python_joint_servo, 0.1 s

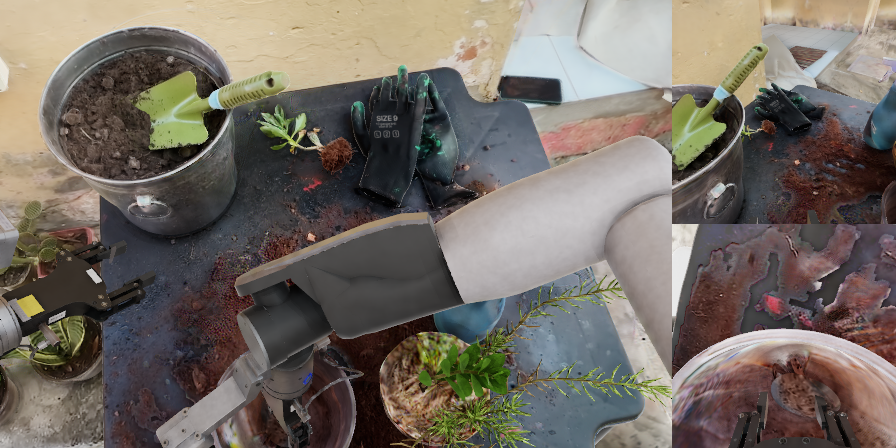R joints 78 7 -109 -90 47 56 37, 258 82 48, -18 10 -98, 95 26 -15, 44. L joints -15 67 28 -96 -46 11 -48, 454 206 204, 41 -78 -48, -89 -46 0, 48. Camera 123 54 860, 43 -13 -89, -28 -96 0
right.servo_j([1.358, 0.122, -1.909, -1.573, 0.828, 0.978, 0.640])
right.gripper.move(0.044)
left.servo_j([-0.269, 1.168, 0.487, -1.683, -0.810, 0.197, -0.831])
left.gripper.move(0.048)

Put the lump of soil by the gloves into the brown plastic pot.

right.servo_j([1.354, 0.119, -1.908, -1.574, 0.829, 0.981, 0.636])
right.gripper.move(0.046)
